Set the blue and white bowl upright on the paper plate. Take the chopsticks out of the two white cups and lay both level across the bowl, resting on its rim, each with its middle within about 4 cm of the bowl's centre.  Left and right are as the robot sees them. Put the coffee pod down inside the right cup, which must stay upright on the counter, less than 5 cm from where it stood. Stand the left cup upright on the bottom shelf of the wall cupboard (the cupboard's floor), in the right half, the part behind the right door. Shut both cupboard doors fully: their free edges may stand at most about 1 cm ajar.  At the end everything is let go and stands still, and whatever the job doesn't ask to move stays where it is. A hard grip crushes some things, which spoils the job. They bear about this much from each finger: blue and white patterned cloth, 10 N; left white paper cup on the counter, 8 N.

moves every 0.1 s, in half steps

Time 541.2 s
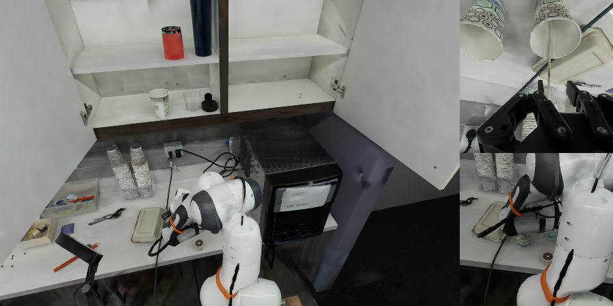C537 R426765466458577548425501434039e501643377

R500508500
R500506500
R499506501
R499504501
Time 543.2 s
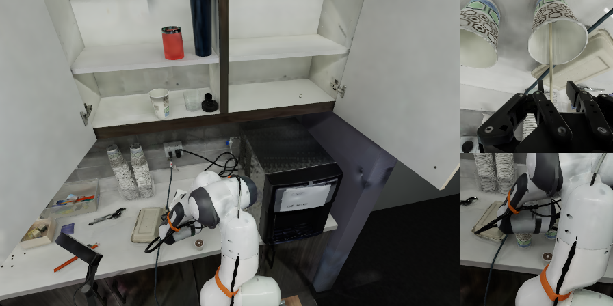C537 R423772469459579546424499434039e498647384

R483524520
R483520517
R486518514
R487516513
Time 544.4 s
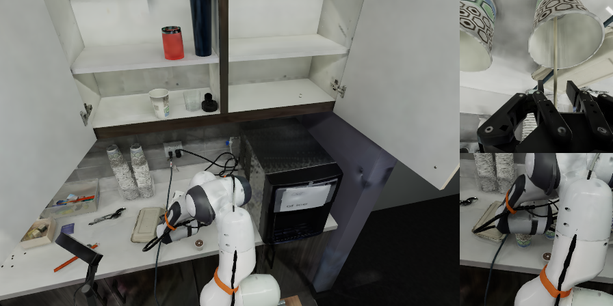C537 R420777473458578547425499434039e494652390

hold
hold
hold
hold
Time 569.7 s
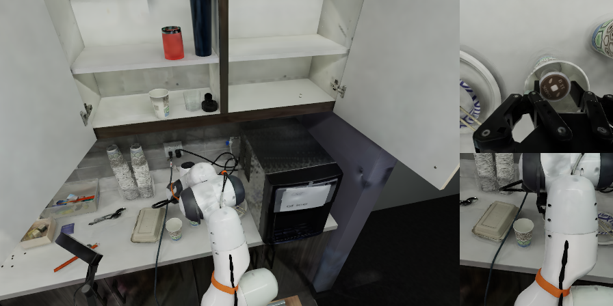C537 R452790486501600500403501475049e489658395

R503498494
R501496496
R503494497
R501494499
R501494499
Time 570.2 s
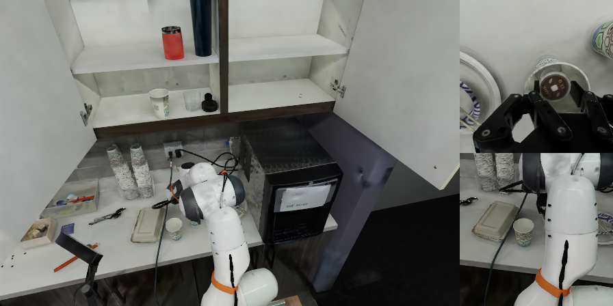C537 R452790486500600501403501475049e489658395

R503494497
R503496497
hold
hold
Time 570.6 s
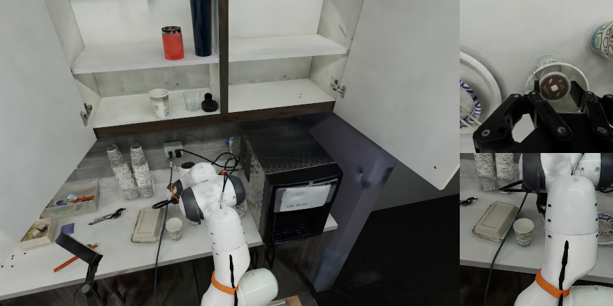C537 R452789485500600501403501475049e489657394

hold
hold
hold
R499500501497500500514
hold
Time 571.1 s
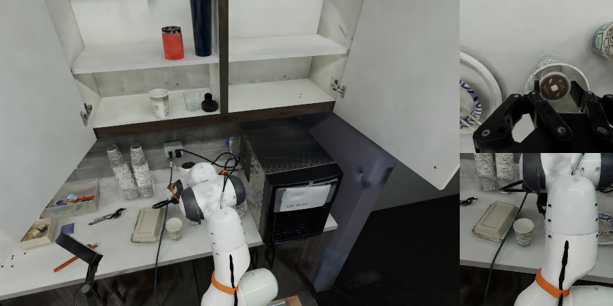C537 R452789485500600501403500475051e489657394

hold
hold
hold
hold
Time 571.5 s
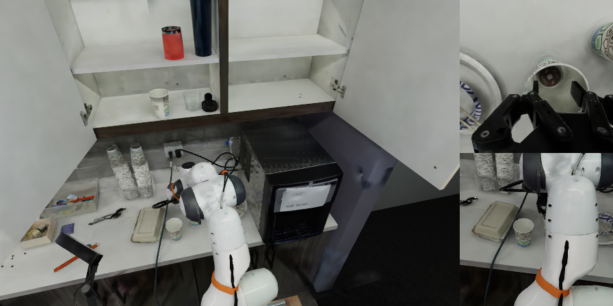C537 R452789485500600500403500475052e489657394

hold
R499500504
R499502504
R500504503
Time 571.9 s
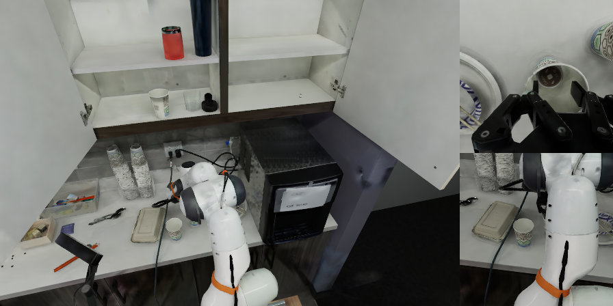C537 R452789485500600499403500475052e489657394

R500504503
R499506501
R499506501
R499506501
R499504501
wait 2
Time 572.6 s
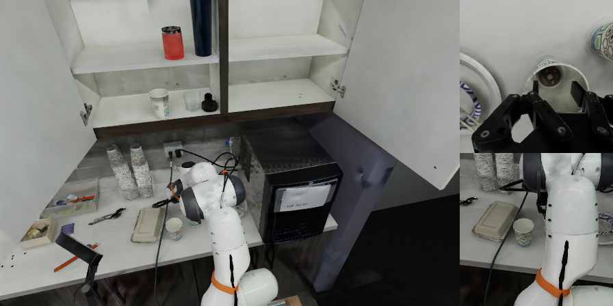C537 R452789485500600499403500475052e489657394

hold
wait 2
R500500500503500500491
R500500500503500500491
R500500500503500500491
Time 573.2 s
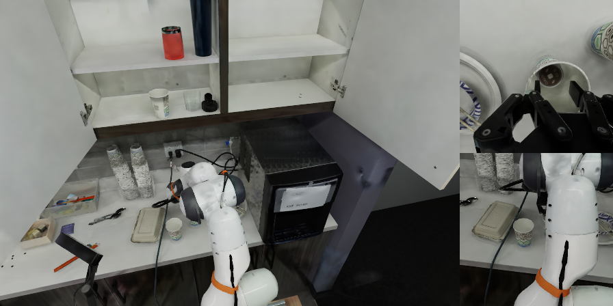C537 R452789485500600499403500475046e489657394

hold
hold
hold
R500500500
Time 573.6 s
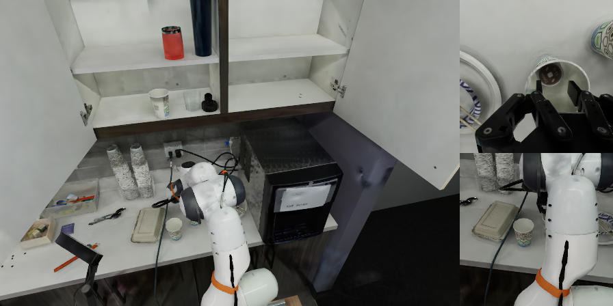C537 R452789486500600500403500475043e489657394

R500500500
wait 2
R500454500
R500408500
R500370472506502506500
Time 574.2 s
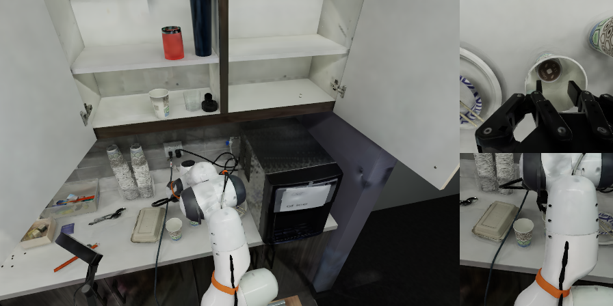C537 R451785487499600502403500475043e490655392

R505346439510504510500
R510344404515506513500
R514388405511506509500
R516394396514508509500
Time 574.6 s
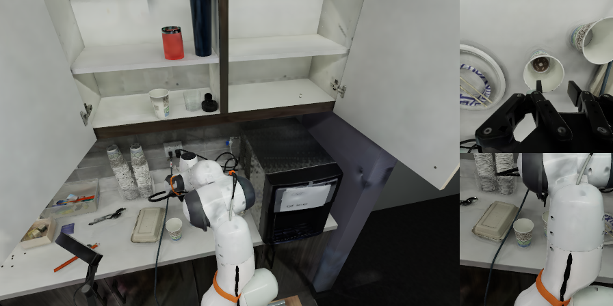C537 R451766482495600508403497475043e495646380

R511396394521512507540
R507386390528514509540
R503374383534516503540
R505366378540516498531
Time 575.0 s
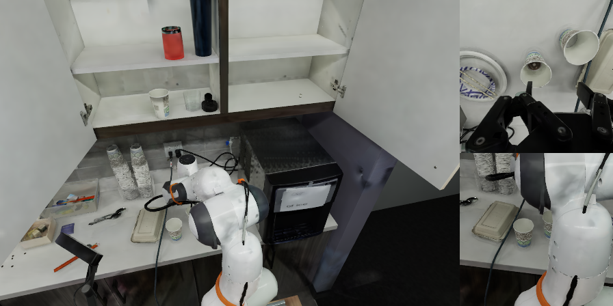C537 R450750468491597522402496480075e503637358

R500378388544520491519
R496392401547522485507
R491422425547524479500
R492444449547524477500
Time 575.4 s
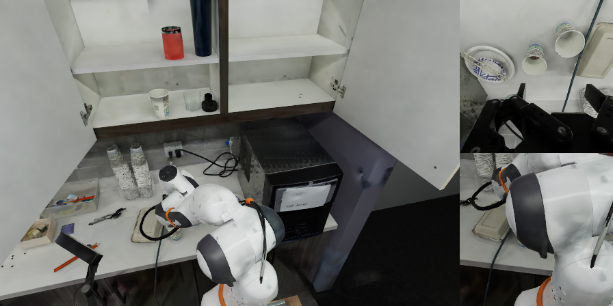C537 R446735456499591541401504488087e510635338

R490470473546524472500
R490486490544524471500
R487504507544522474500
R483514517543520475500
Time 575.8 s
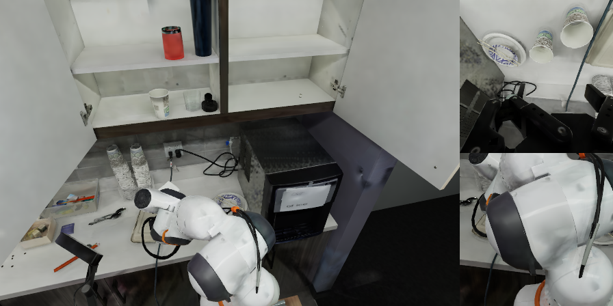C537 R441734450516577562402520501087e504636332

R477536528541514479500
R470554538538508485500
R467570543534502492500
R467580543528496500500
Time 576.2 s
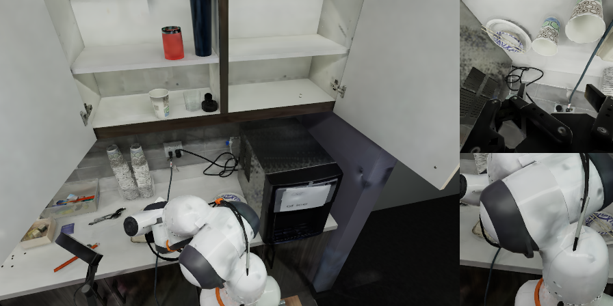C537 R438742451524563574404527508087e498636339

R473566541521496502500
R477566534517492506500
R477566531517488509500
R480562525518488510500
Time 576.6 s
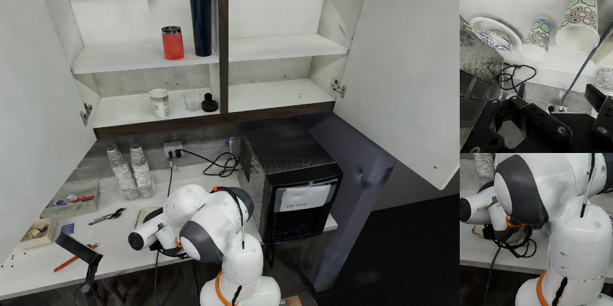C537 R434756454518557580403525503087e495637356

R484570515515486513500
R490578507513482516500
R491574503511482517500
R499576496507482518500
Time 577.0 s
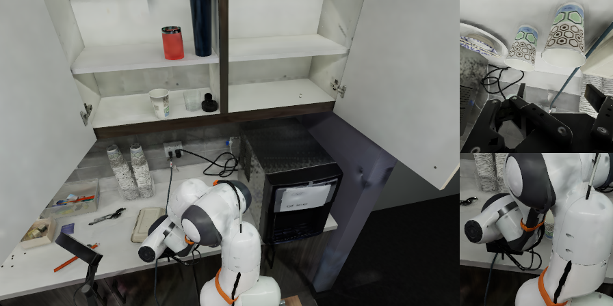C537 R432769452505555583402518494087e495640367

R502572493505480520500
R502566490505482520500
R503544497504488516500
R501534499503490514500
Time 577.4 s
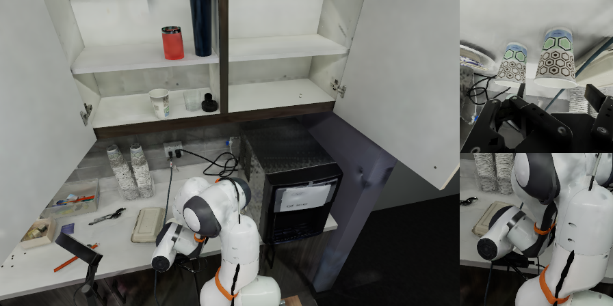C537 R432781449494557582402511485087e495643375

R497524503503490514500
R497522506504490516500
R500520506503490514500
R500518506503492511500
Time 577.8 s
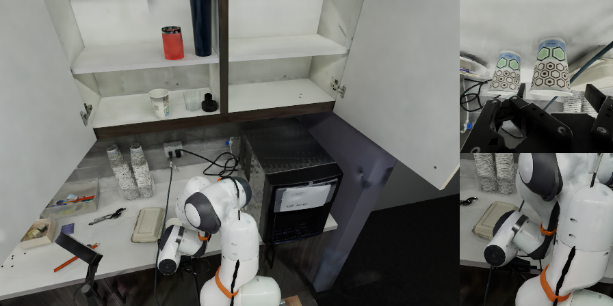C537 R432785447487557581402506479087e495645379

R500514506503494511500
R500512506503494511500e518512530
R498510507503494511500e521512530
R500510508504496510500
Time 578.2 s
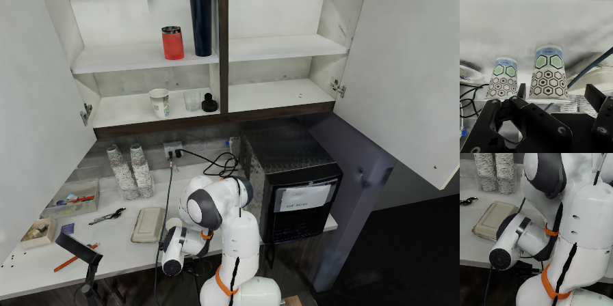C537 R432788446483559579403504476087e496647382

R500504508504498510500
R496498510506498509500
R493490510507498507500e513504513
R493486513508498509500e513502507
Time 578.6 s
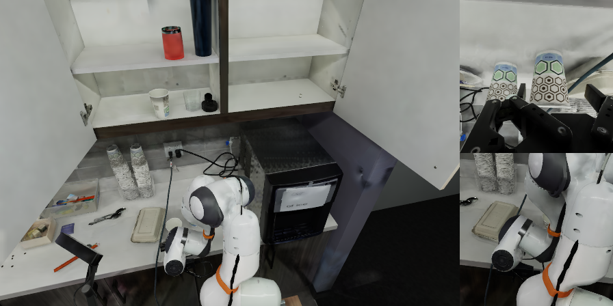C537 R432791446481560578403502475087e498648385

R494484514510500507500
R498488513508500506500
R498490507506500506500
R499494504
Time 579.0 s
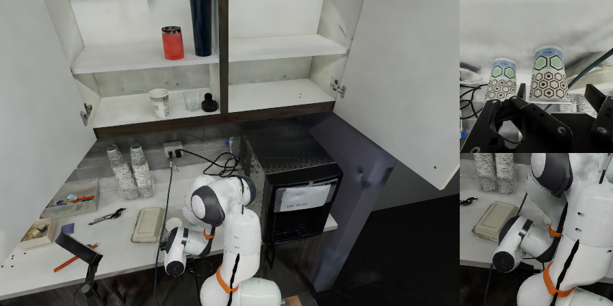C537 R432789447480557580403501475087e499648386

R499496501
hold
hold
hold
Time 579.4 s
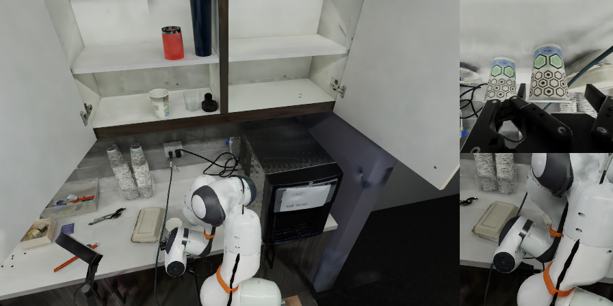C537 R432789447479556580403500475087e499648386

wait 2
R495518524
R491530542
R489540552
R486546555e520556578
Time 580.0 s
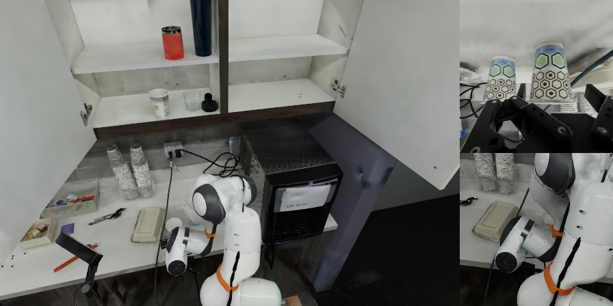C537 R432790450479555581403499475087e500650389

R484546552e522558577
R487536538
R488532534
R488526531500498494500
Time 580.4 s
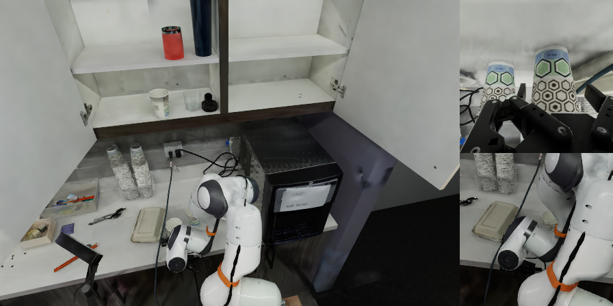C537 R430795456479555581403498476087e502656397

R488520531500498494500
R493518524500498494500e515528530
R494518523499498493500e518528530
R495518524499498493500
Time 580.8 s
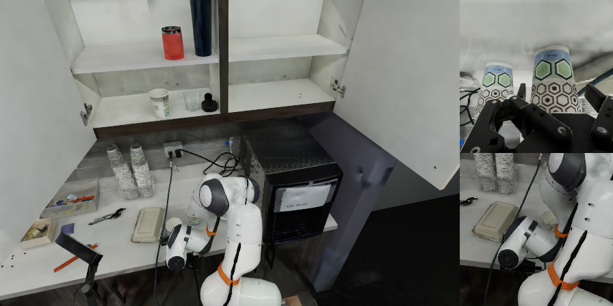C537 R430797458479555581403498476087e503659400

R493520524499496493500
R491520525500496494500
R491518523
R494516517
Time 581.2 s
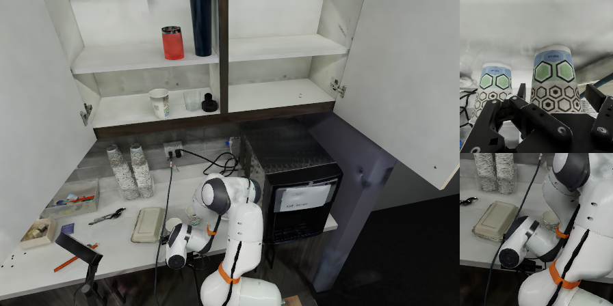C537 R429798461479555581403498476087e505662403

R497514514500498494500
R500510511499498493500
R501510510499498493500
R501508510499498493500
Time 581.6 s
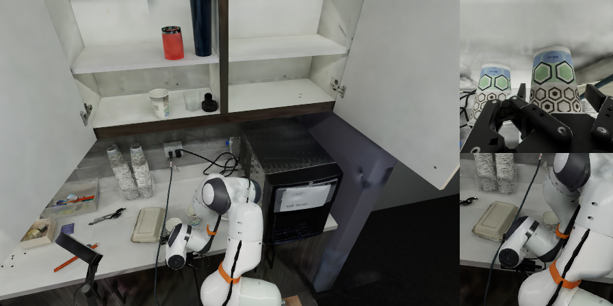C537 R428798461479555581403498476087e505662403

R501508510499498493500
R501508507
R501508504
R500508500
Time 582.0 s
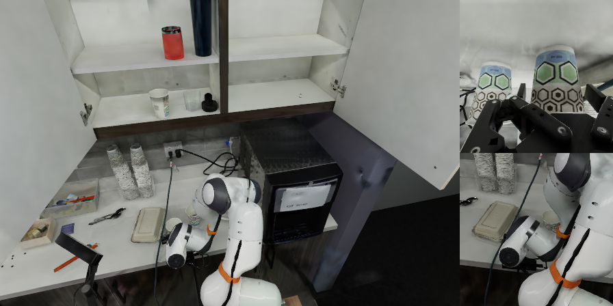C537 R429799462479555581403501475087e505663404

R499506499
hold
hold
hold
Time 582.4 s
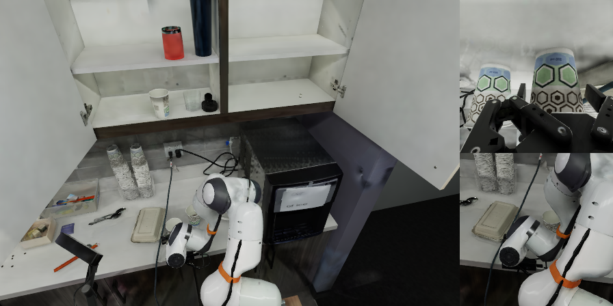C537 R428800462479556580403501475087e505664405

hold
hold
hold
hold
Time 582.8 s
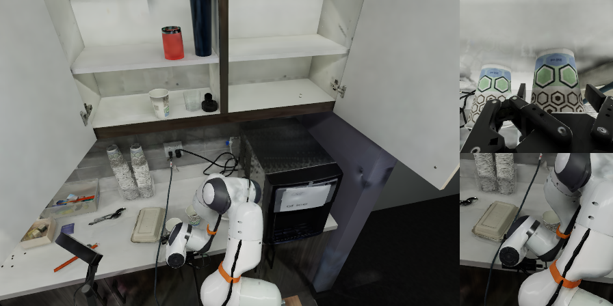C537 R429800462480556580403500475087e505664405

R499496499
R499496499
R499496499
R499496499
R500496500
R500496500
R501496501
R501496501
R501496501501500501490
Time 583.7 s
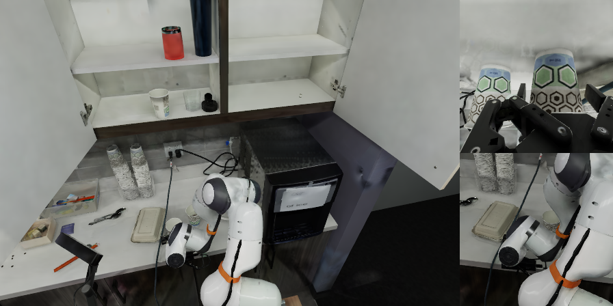C537 R428800462480556580403501475087e505664405

R501496501501500501490
R501496501501500501490
R501496501
R503496500
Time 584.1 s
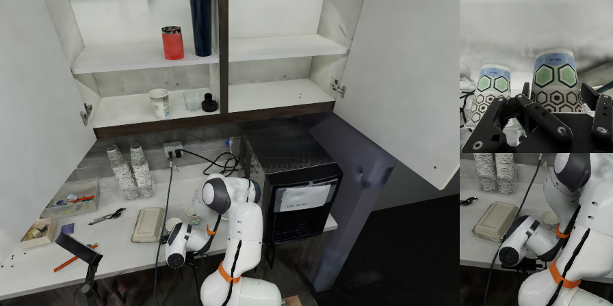C537 R428800462480556580403501475077e505663404

hold
hold
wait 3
R500476497
R500452497
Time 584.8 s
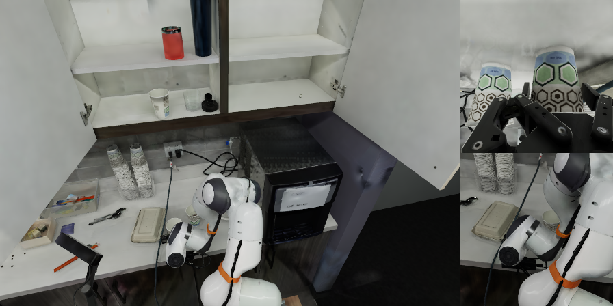C537 R428799463479556580403500475077e505662403

R499422496
R503400494
R509418494
R514446495
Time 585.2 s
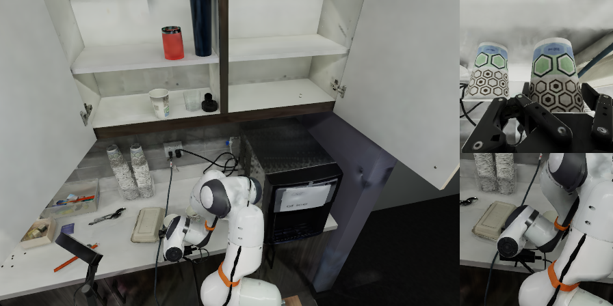C537 R427787463478555581403500474077e505655396

R517476495
R513498493
R507504496
R503504500
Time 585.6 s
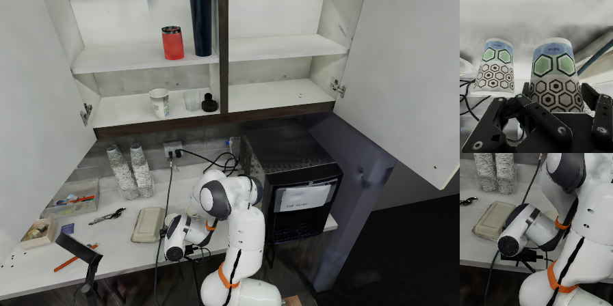C537 R429785462479555581403500475077e505652392

R497502503
R494502503
R493504501
R493504501
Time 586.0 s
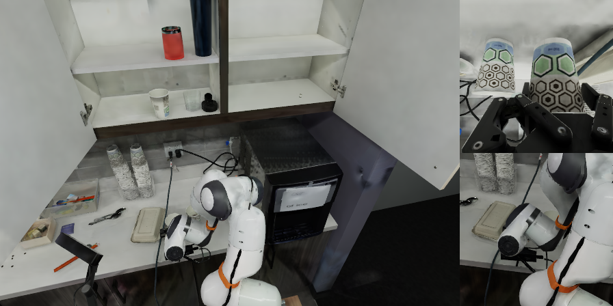C537 R429785462479555581403500475077e505652392

R494504503
R496504504
R496504504
R496504504
R496504504
R497504503
R497504503
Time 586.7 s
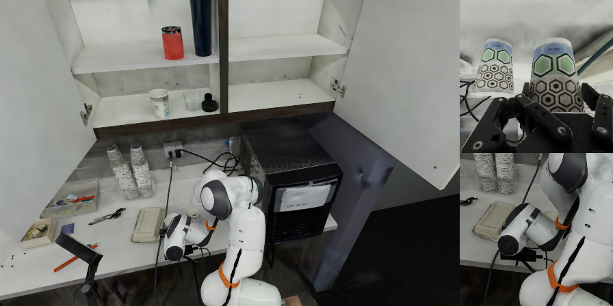C537 R428786462479556580403500475077e506652393

hold
hold
hold
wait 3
R508460526499512496500
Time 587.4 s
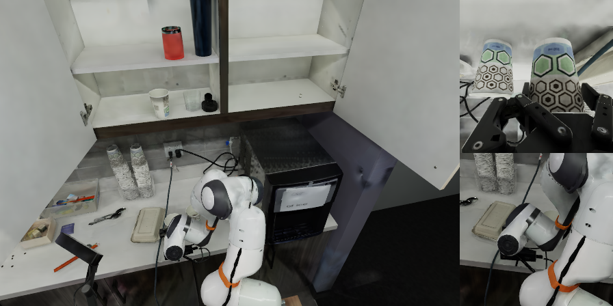C537 R429786462480556580403500476077e506652393

R512422553499524493500
R506382572499530493500
R499352579500528494500
R509344581500528497500
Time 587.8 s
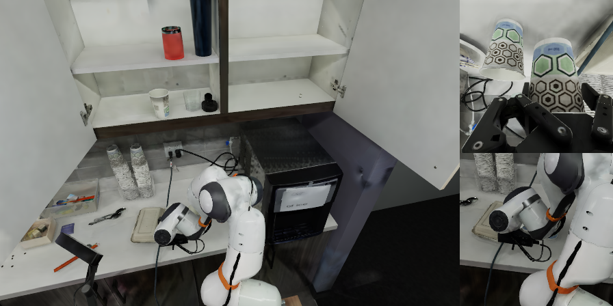C537 R430777471494560580401503490077e505650389

R523350581499528499500
R548366584496526499500
R565380584492526500500
R581390586489524500500
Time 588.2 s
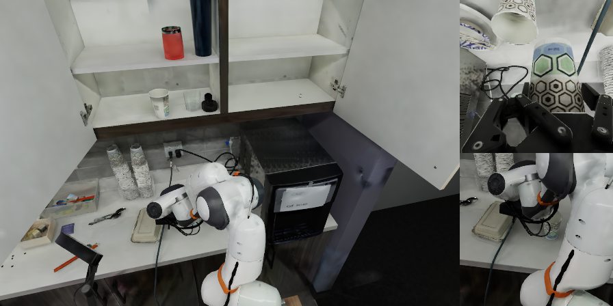C537 R434757484507563577400504506077e504644380

R588396585489524500500
R592396581492522500500
R594398576492520500500
R598398569493518501500
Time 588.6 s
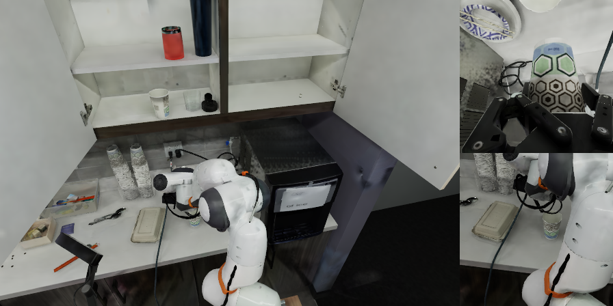C537 R448741499517570570402505519077e507642377

R601396566493518501500
R605394559494516500500
R607392552494516500500
R611390543496514499500
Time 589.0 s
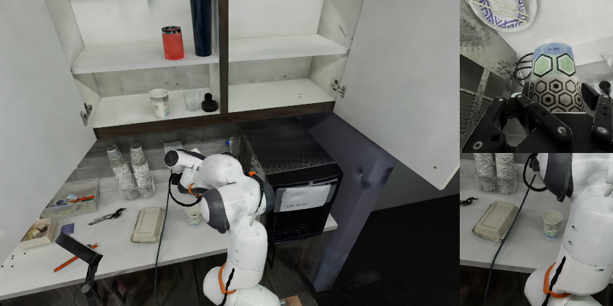C537 R463726510520574564404504527077e509641374

R616390533496514499500
R620390520499514496500
R623390512499514496500
R623390497500514494500
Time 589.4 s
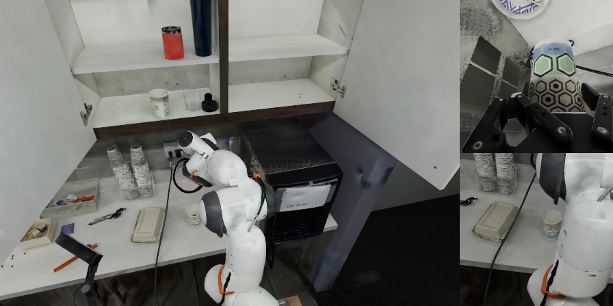C537 R479711515522576561405502531077e509639368

R625390485500514492500
R626392469500516492500
R628394457500518492500
R625398442500520492500
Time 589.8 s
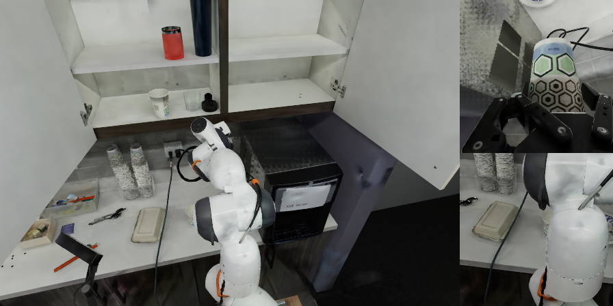C537 R496695515525576560407502536077e505637360

R623400431500520492500
R617400422499520493500e469492416
R611400417499522493500e474494419
R594392428502518493500
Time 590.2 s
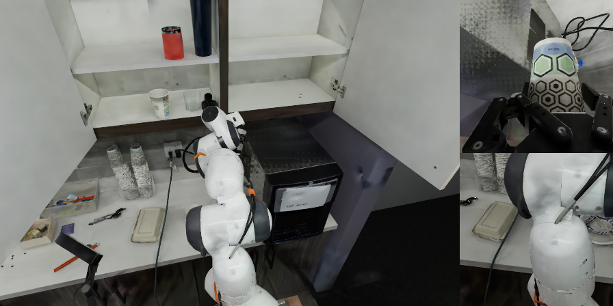C537 R511681509531575559410503543077e502636351

R577382442503514494500
R563372464504508493500
R554364481507504493500
R550362496507502493500
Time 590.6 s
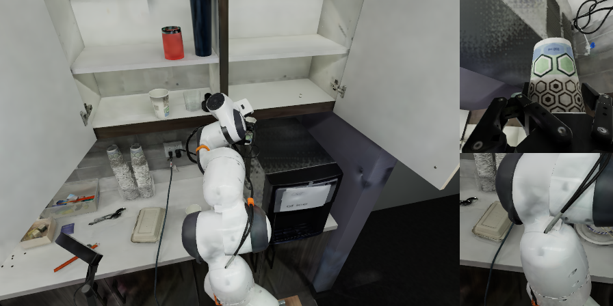C537 R522662504536570561412504547077e500635346

R549362505507500493500
R549364516507498493500
R551366529509496494500
R554374550509492494500
